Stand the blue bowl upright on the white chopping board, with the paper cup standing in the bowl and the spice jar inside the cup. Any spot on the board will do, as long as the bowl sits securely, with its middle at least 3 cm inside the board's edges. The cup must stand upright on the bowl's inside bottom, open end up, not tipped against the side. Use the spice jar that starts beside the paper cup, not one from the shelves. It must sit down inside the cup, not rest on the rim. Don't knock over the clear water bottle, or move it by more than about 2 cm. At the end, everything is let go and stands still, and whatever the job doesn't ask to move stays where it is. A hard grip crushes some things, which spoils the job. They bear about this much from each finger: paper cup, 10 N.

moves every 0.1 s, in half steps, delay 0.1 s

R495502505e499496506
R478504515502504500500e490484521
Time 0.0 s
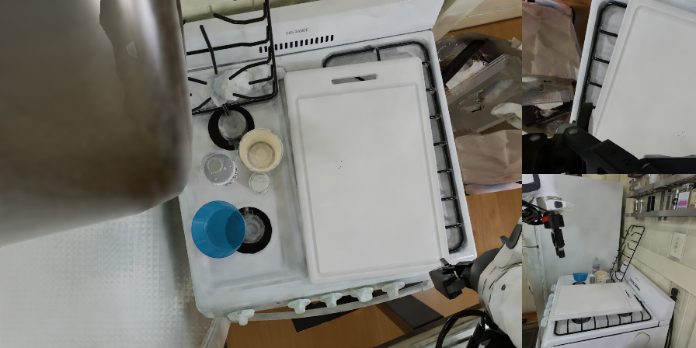C586 R579696233512598515409517463087e621627114

R451510530502510500500e481468547
R415520548504516500500e467450578
R378534561504522500500e451434615
R341550567502526502500e435426647
R310570567498528504500e420428675
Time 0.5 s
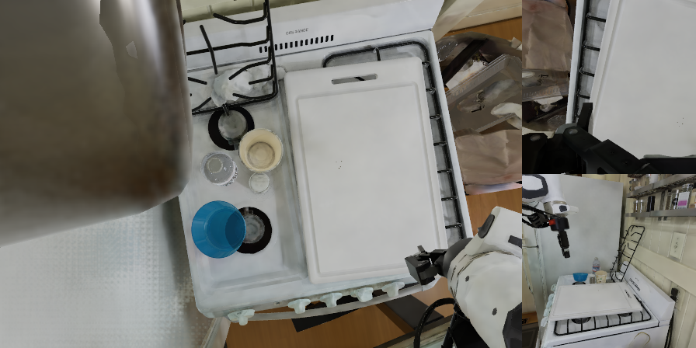C586 R566701239513597518406518472087e616622124

R283592558495528509500e406438694
R265612542491530513500e395454704
R255626521488530516500e387474707
R322594513489522513500e416488655
R324596496487522514500e414504645
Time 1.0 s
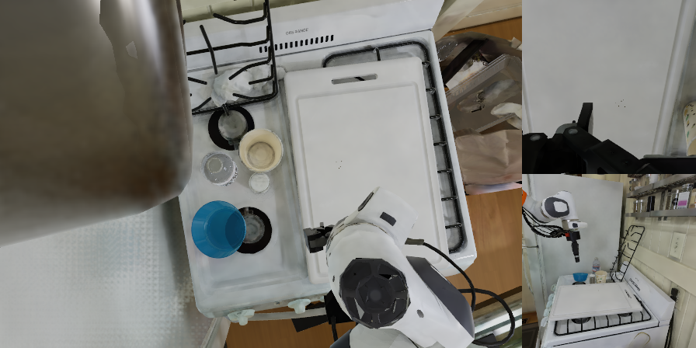C586 R528720243509599514401511487087e602614152

R327596482486524516500e417518635
R319600465486528518500e414528629
R325600452484526516500e416534621
R356586455486522514500e427536601
R396560472487518510500e447530577
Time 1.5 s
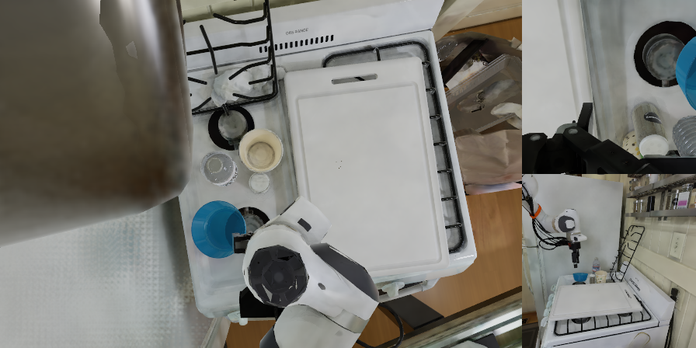C586 R499738234500600504400500500087e589616172

R439530495493512507500e469520548
R469508512498508504500
R484496514
R489490511
R493492511
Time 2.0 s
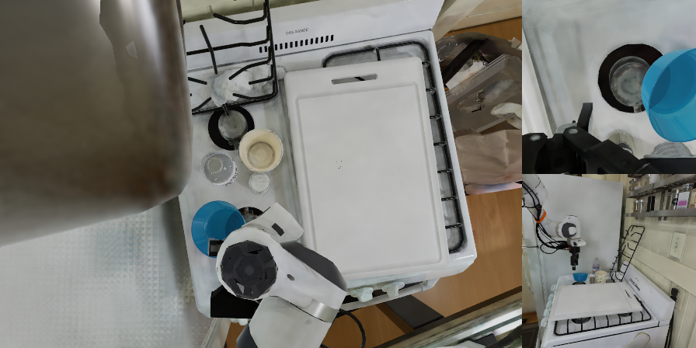C586 R492742232498600501400498505087e584619179

R495492509
R497494508
R499496506
hold
hold
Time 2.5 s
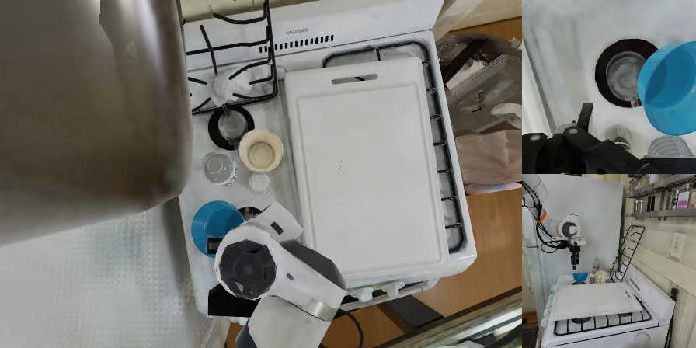C586 R492741233497600502400497506087e584619179

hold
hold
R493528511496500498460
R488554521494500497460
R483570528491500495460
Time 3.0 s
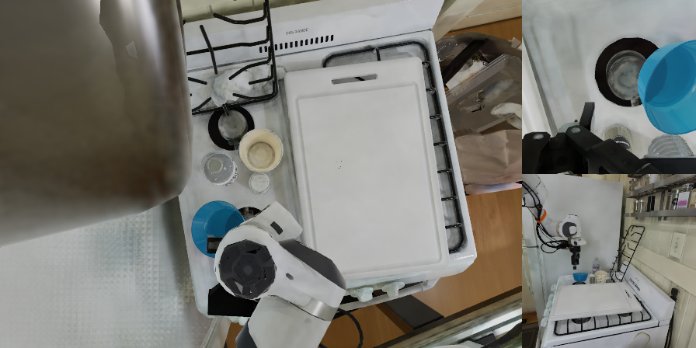C586 R492743234498600501400498506074e583620181

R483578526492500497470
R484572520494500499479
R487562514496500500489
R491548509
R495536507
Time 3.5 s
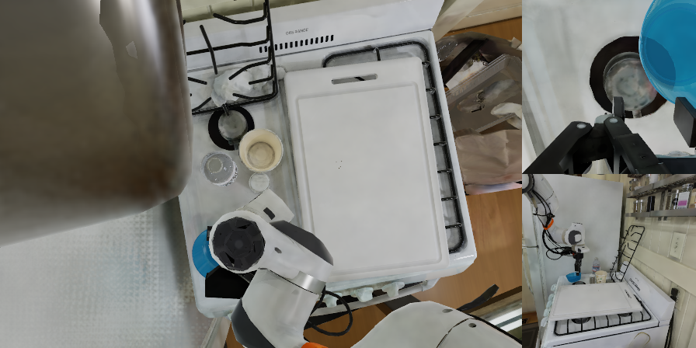C586 R490755237499600497400499506043e578625190

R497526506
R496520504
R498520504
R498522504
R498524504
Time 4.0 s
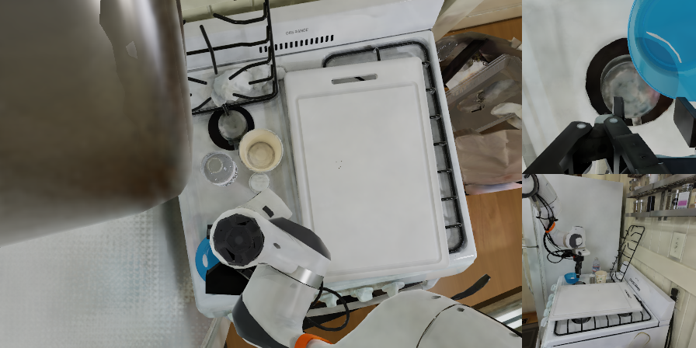C586 R489759237499600497400499506043e577627192

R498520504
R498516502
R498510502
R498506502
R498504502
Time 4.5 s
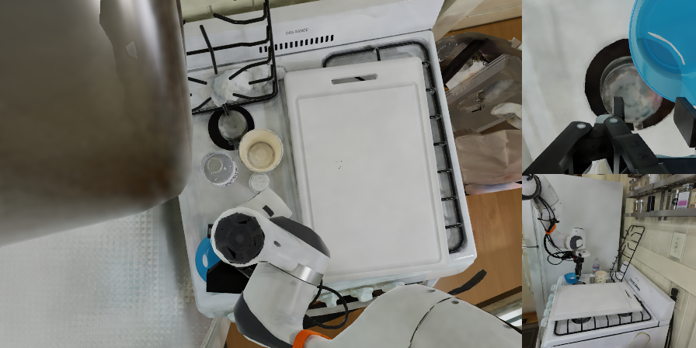C586 R489761237499600497400499506043e576628193

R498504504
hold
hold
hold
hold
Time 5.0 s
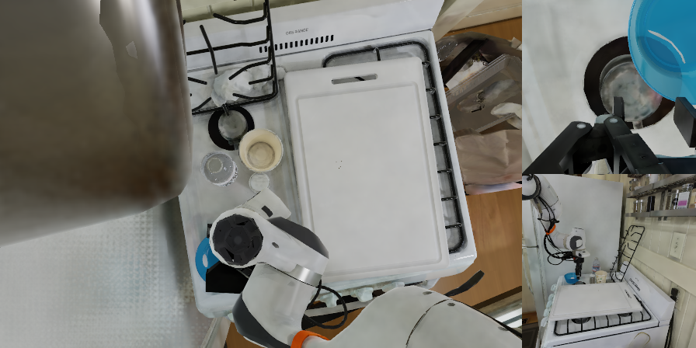C586 R489762237499600498400500506043e576628193

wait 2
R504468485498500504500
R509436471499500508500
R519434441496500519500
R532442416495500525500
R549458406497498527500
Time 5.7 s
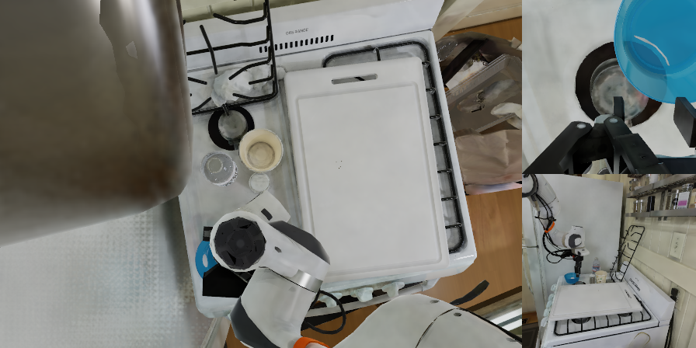C586 R486756233492600496401492507043e578625189

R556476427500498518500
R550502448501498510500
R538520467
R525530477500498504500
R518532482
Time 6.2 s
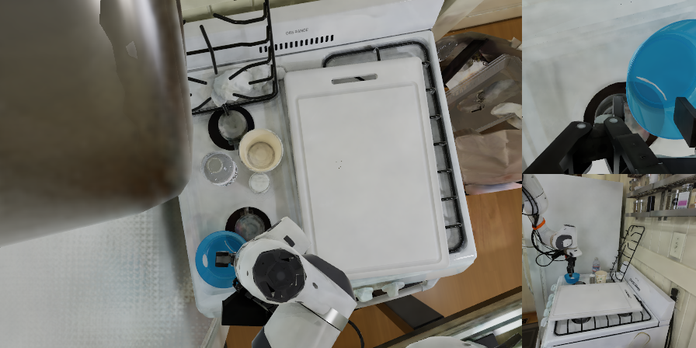C586 R491756224484599496401484507043e582621182

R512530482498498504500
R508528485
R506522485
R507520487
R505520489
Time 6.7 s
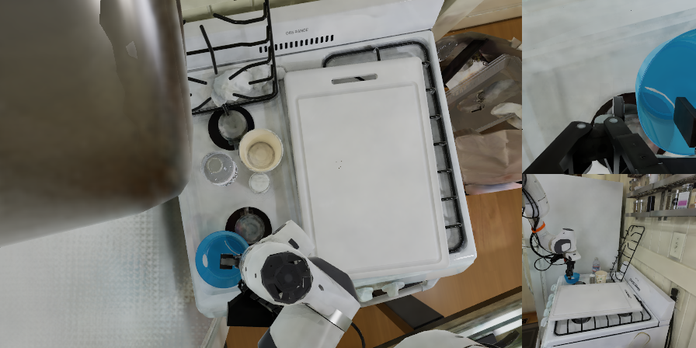C586 R491761222483598495402483508043e581622184

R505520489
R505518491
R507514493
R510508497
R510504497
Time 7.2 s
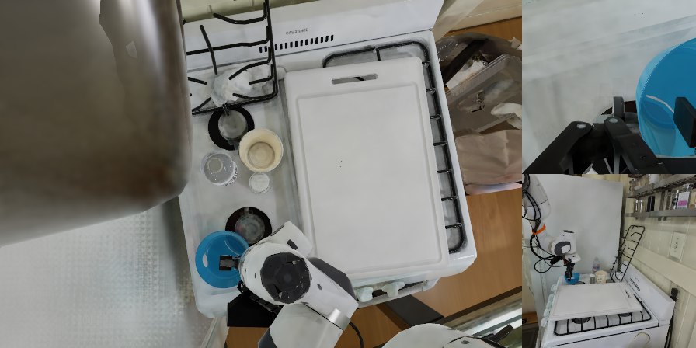C586 R491763221482598495402482507043e580623186

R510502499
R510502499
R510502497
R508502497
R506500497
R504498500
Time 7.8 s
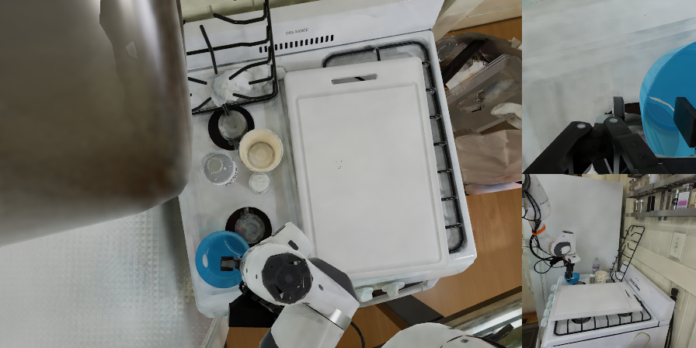C586 R491764221482598495402483506043e580623186

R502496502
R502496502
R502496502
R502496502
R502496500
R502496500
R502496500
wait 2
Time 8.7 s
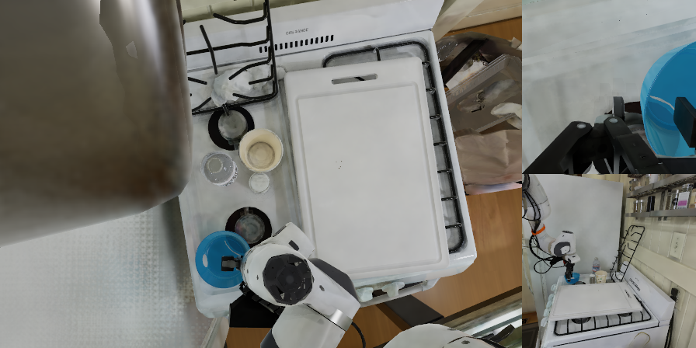C586 R492763221482598495402482506043e580623186

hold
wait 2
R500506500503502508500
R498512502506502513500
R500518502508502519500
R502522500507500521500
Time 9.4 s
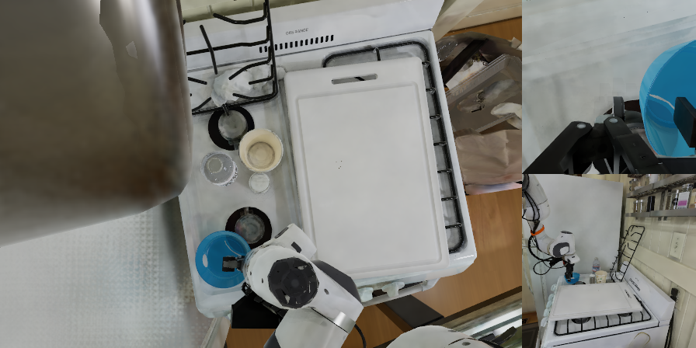C586 R492764222478598499403478506043e581622186

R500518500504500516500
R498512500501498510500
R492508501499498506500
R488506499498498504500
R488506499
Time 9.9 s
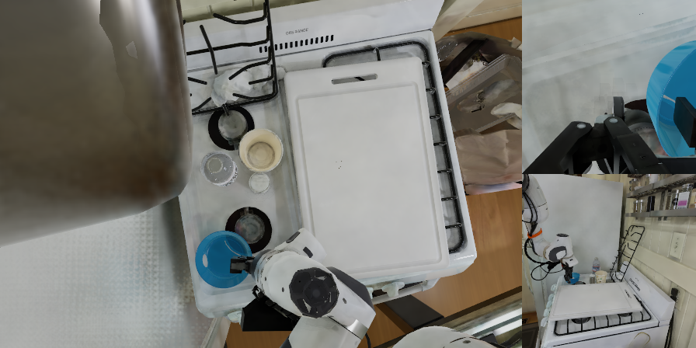C586 R493765222473596502404473506043e581622186

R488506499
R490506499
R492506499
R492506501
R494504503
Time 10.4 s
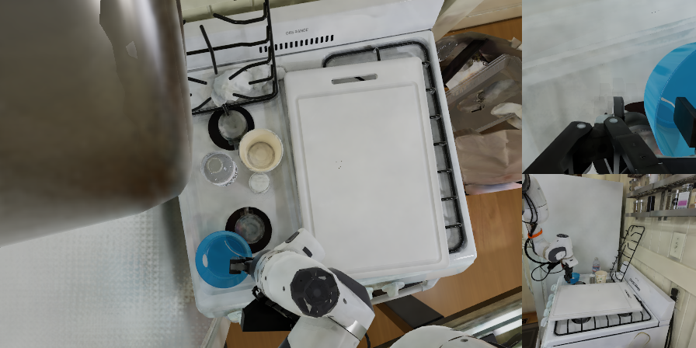C586 R492766221472596501404472506043e581623187

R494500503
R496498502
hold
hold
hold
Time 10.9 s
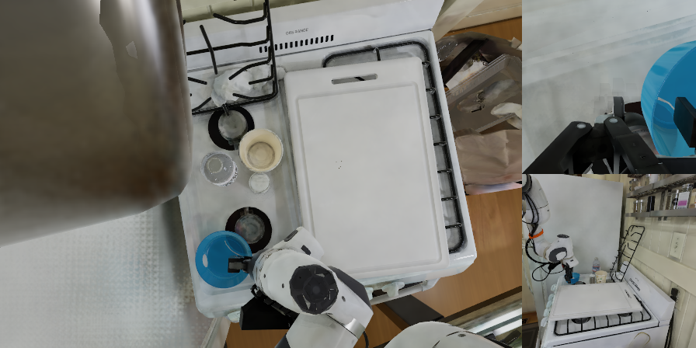C586 R491766222471596501404471506043e580623188

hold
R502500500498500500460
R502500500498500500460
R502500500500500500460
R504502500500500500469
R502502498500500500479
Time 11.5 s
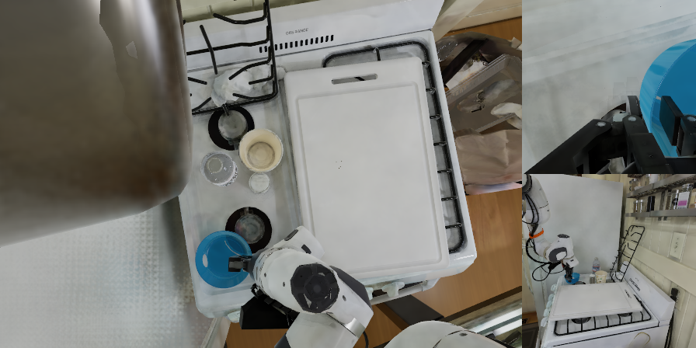C586 R491766222471596500404471506012e581623188

R502502498500500500488
hold
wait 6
R506454501
R510406503
R532366512
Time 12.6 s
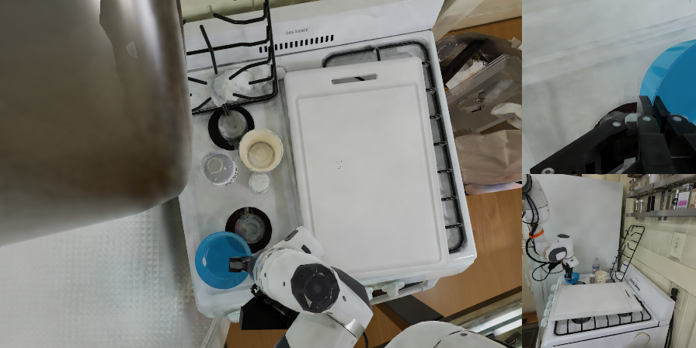C586 R491764221470595499405470507004e583622184

R553338524
R553372522507498493497
R542414513507498493497
R528456501507500493497
R520482496
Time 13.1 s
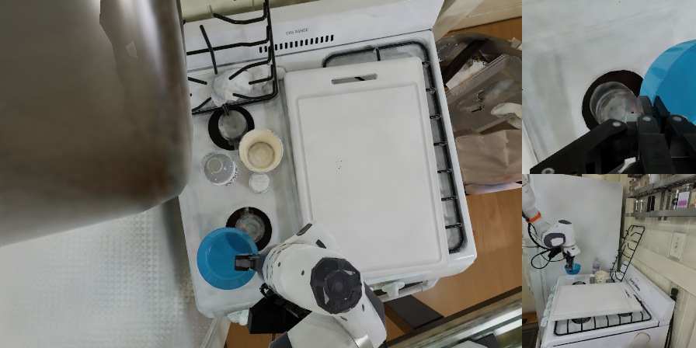C586 R495745224470595500405470506004e590615169

R516492498
R512490503
R509488505
R504488504
R502490500
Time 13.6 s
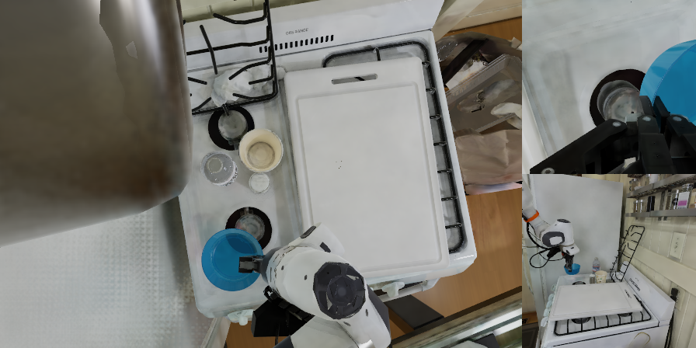C586 R497744224471596500404471506004e590615166

R500494498
hold
hold
hold
hold
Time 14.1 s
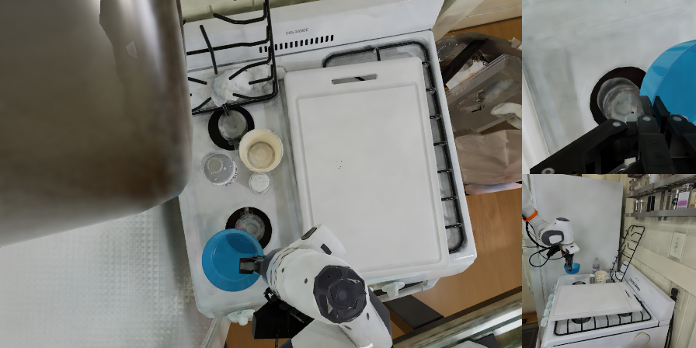C586 R498743224472596501404472505004e590615164

hold
hold
hold
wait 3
R525500511500502500497
R553500522500506500497
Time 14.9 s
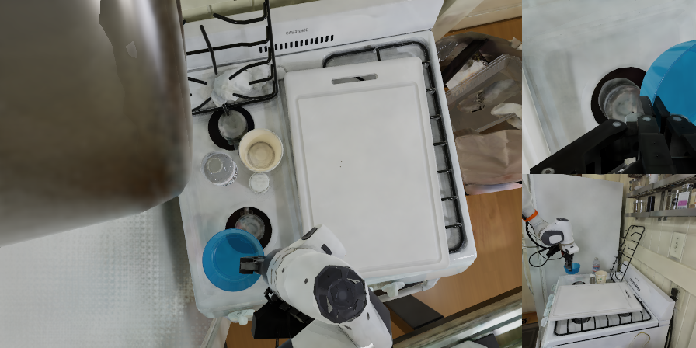C586 R498743224472596501404472507004e591615163

R576498529500508500497
R595494537502508498497
R603490538504508498497
R601486534504508498497
R600486532504508498497
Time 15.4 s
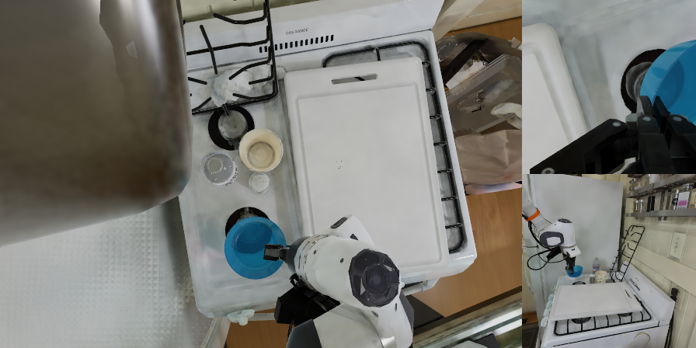C586 R511744230471596502405471515004e593614159

R602486532504506498497
R598486531502506498497
R600488530502506498497
R600488532502508498497
R596488529502508498497
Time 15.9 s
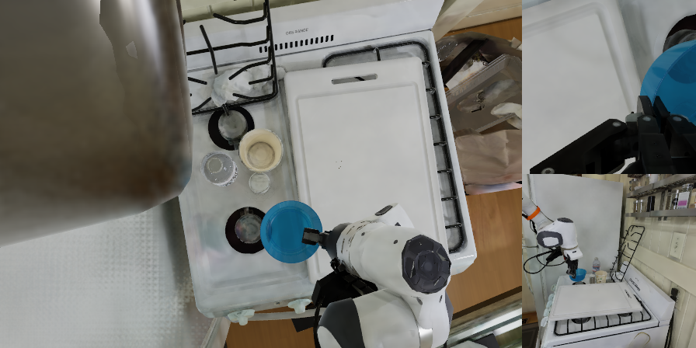C586 R528743237473596504406473522004e596614153

R596490529502508498497
R596490529502506500497
R592492527502506500497
R569492518
R554506512
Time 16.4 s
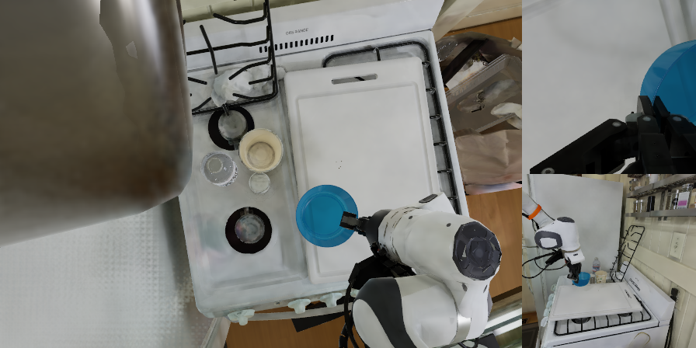C586 R544743243474596506408473529004e597614149

R541516507500500500497
R537522508
R535524510
R530524515502498500497
R524524515
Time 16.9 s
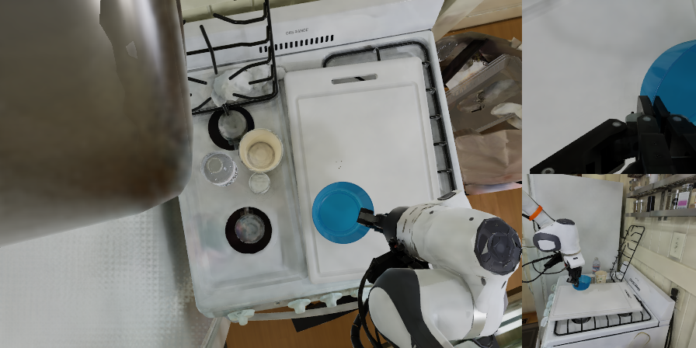C586 R550745243474597506408474531004e598614150

R520522516
R514522514
R510524513
R508526513
R505524511
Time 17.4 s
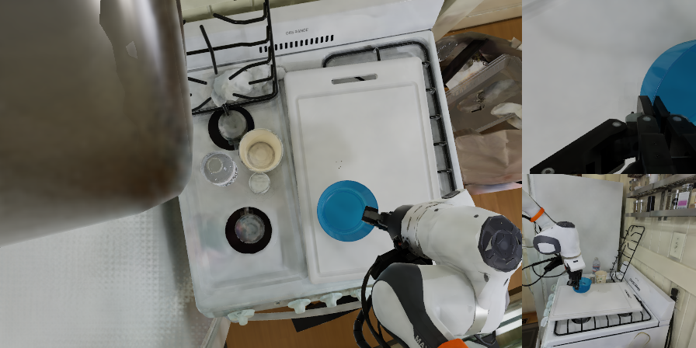C586 R552748243475597506409474531004e598613152

R505518511
R503512510
R503508510
R503506510
R503506512
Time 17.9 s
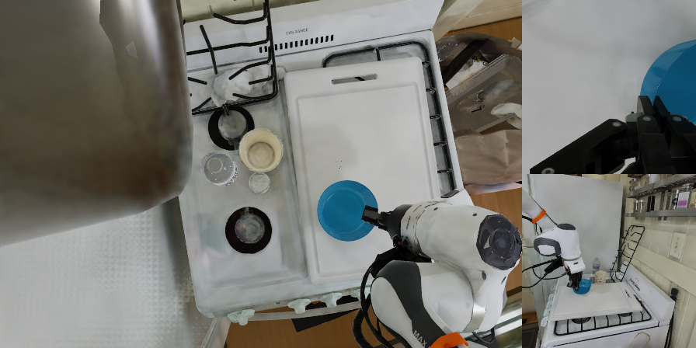C586 R552749244475597506408474531004e598613154

R503506510
R503506506
R498504502
R496502500
R494500501
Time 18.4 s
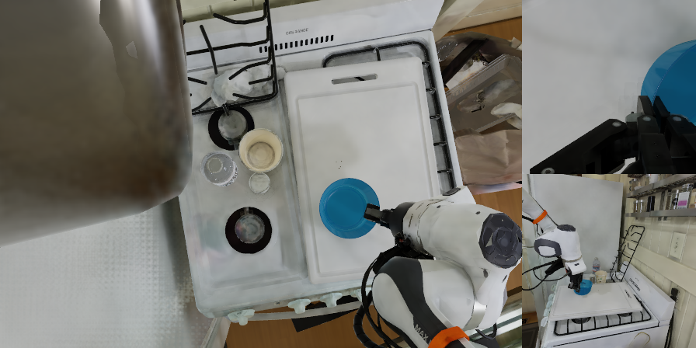C586 R553750245475596507408474529004e598613156

R496500498
R496500498
hold
hold
hold
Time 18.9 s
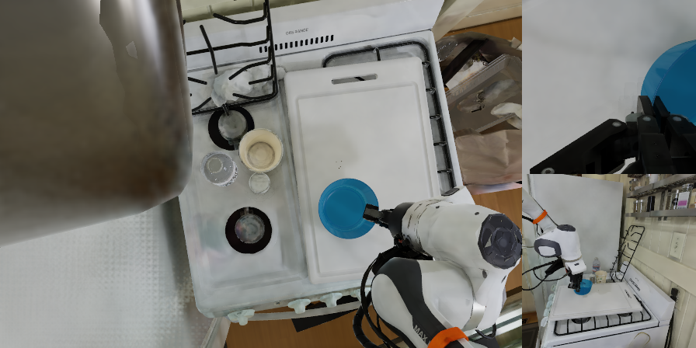C586 R553750245474596507408474529004e598613156

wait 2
R500500500500502500540
R500500500500502500540
R500500500500502500540
R500498500500502500540
R500498502500502500540
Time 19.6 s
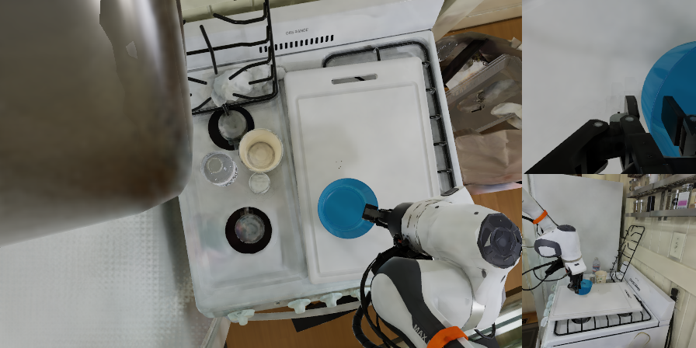C586 R553750245474596506408474529033e598613156

R500498502500502500540
R500498502500502500540
R500498502500502500535
R500498500500502500526
R500498500500500500517
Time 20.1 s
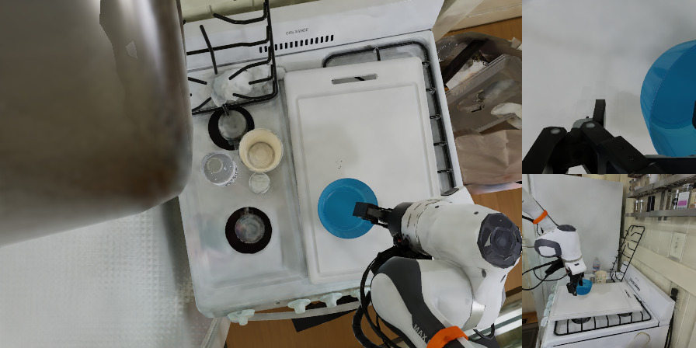C586 R552750245474596507408473530078e598613156

R502498500500500500508
hold
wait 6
R504460504496502500500
R507420507492506503500
R489420525481514508500
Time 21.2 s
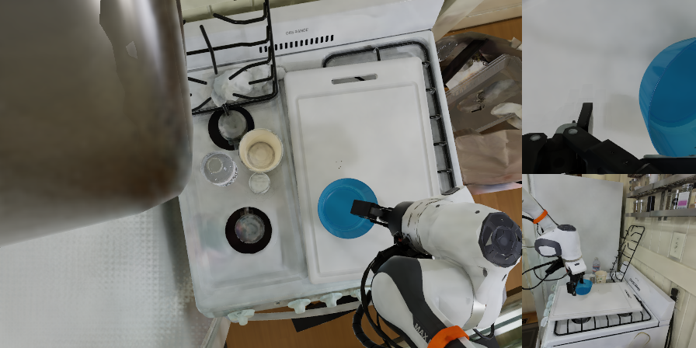C586 R552748245473596505409473532087e598613156

R475436543471522509500
R462468555463526512500
R451496564457528513500
R444516571453528514500
R439526578452530516500
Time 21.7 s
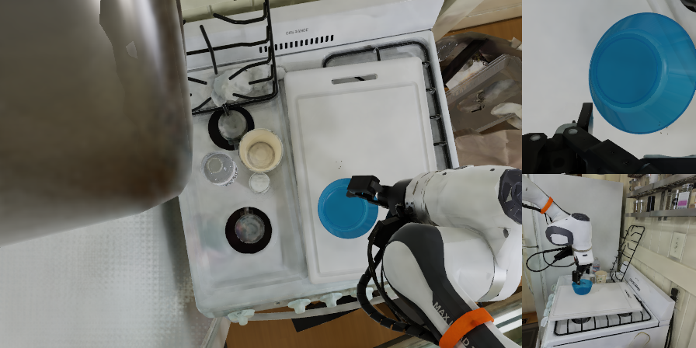C586 R545737253464593495419471551087e599614161

R435528580452530516500
R431528583452528516500
R449522560463520512500
R447520561463520512500
R445518561461522513500
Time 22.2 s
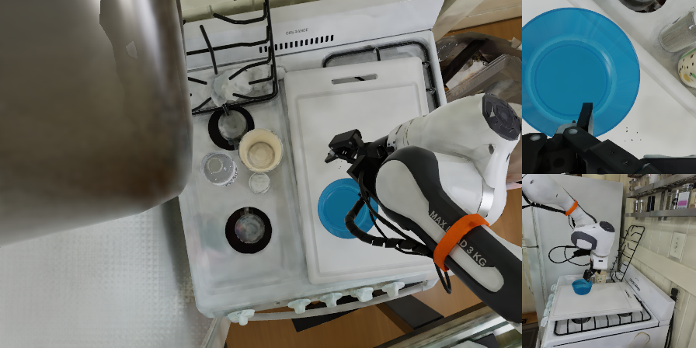C586 R534740266453586481432478570087e599618184

R453512550469518512500
R446512559467518514500
R439514562464522516500
R446512555467518514500
R438520556467520514500
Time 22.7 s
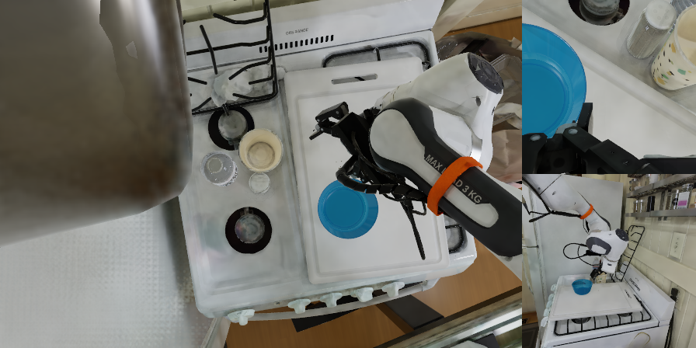C586 R525741275445579473442487581087e600624199

R432526554467520514500
R429526549467520514500
R429532532473514513500
R436534518479510511500
R444532505485506508500
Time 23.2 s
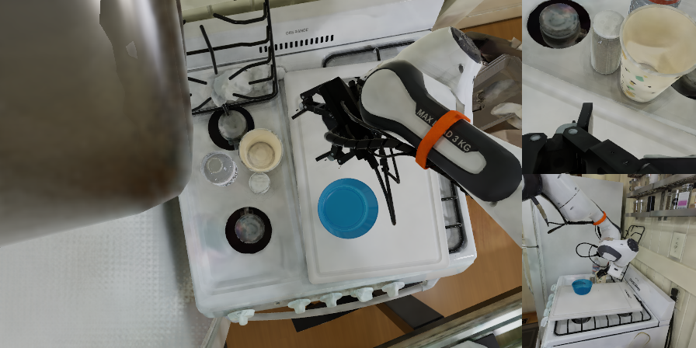C586 R516746283437571469452496588087e599633211

R452526500489504505500
R458520501490504503500
R464516502492504503500
R468516504494506503500
R470516504494506503500
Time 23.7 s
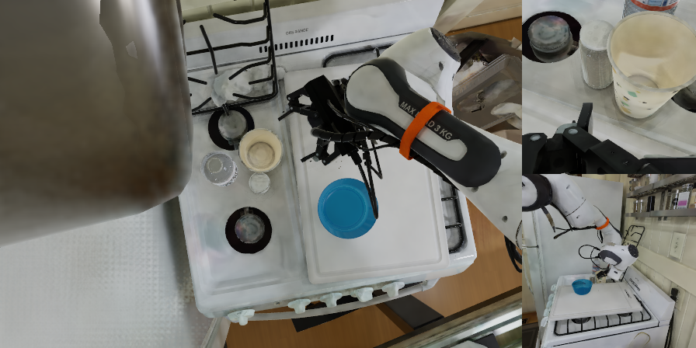C586 R511750282435568466453499588087e597637215

R470518504494506503500
R470518504494506503500
R474516505496504502500
R480512504
R484508504
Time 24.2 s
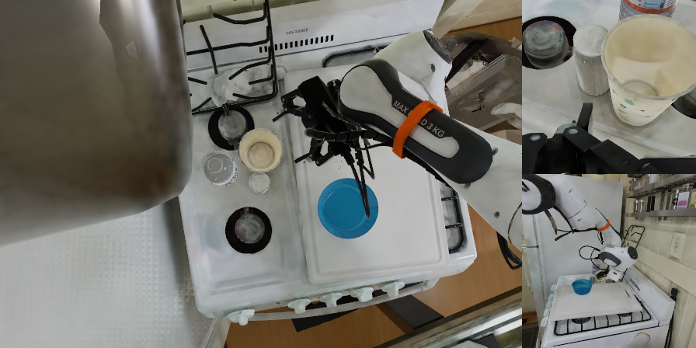C586 R508751282435567466453500589087e596638216

R487506506
R487506506
R486506504
R488506503
R492506503
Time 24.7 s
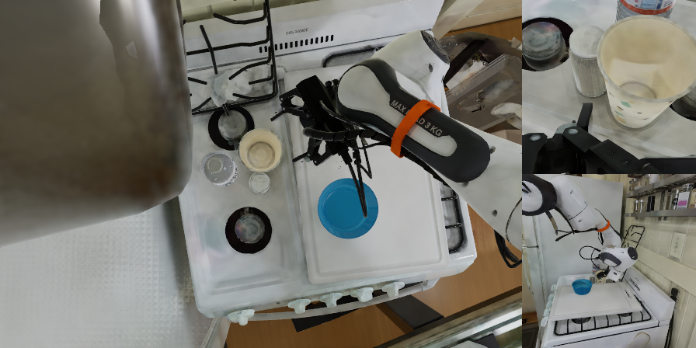C586 R507752282434567466454500589087e596639217

R496502502
hold
hold
hold
hold
